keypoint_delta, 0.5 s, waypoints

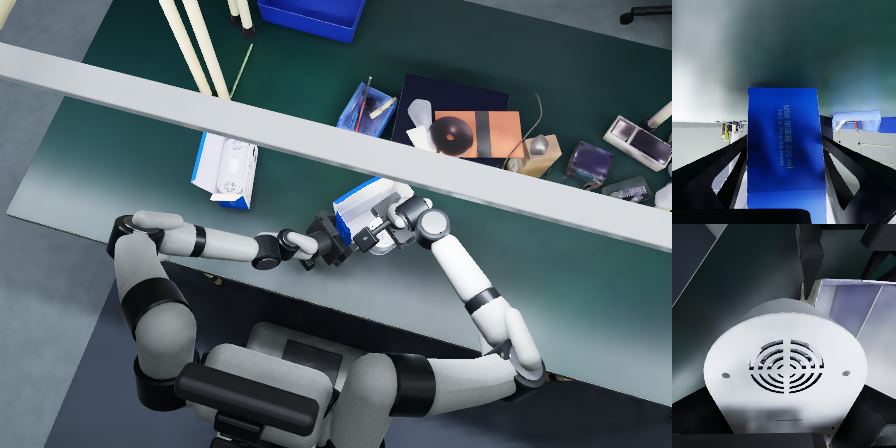R 142 1170 353, 0 100 0, -57 0 82, 68. L 37 1256 374, 67 57 47, -57 0 82, 80. Camera 1319, 1 95 30, 100 -1 0

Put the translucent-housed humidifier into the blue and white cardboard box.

R471499528477499533524499467 L500500501503500495497500501
